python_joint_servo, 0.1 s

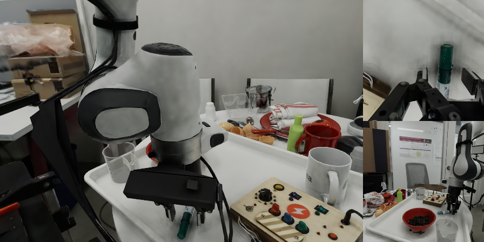R joints -20 41 11 -146 19 192 -63, 401 -58 22, 7 6 -100, -56 83 0, 50. Camera 156 -364 403, 58 71 -39, 76 -65 -6
arm.servo_j([-0.343, 0.711, 0.197, -2.555, 0.324, 3.350, -1.103])
arm.gripper.move(0.050)

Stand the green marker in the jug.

arm.servo_j([-0.352, 0.711, 0.203, -2.558, 0.313, 3.358, -1.113])
arm.gripper.move(0.010)
